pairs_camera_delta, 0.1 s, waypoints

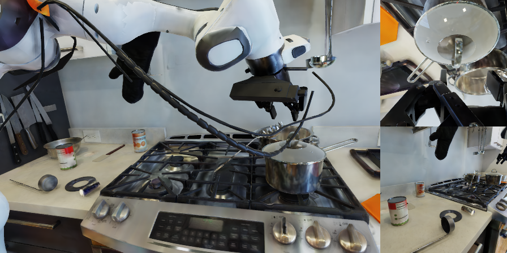R 260 -30 628, 46 66 59, -71 -11 69, 55. Camera 426, -9 -96 -25

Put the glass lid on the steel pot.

done
